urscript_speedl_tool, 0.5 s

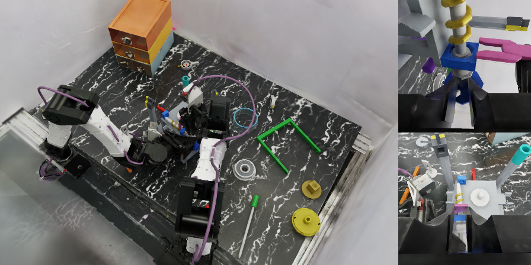R -43 912 620, -65 37 66, 71 -1 70, 19. L -9 991 580, 66 17 73, 10 -98 14, 17. Camera 1105, 1 85 53, 100 -1 0

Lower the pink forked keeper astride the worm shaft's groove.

speedl(in_tool([0.000, -0.001, 0.000, 0.00, 0.00, 0.00]), a=5) # right
rq_move(255) # right
speedl(in_tool([0.000, 0.000, -0.006, 0.00, -0.10, 0.00]), a=5) # left
rq_move(255) # left
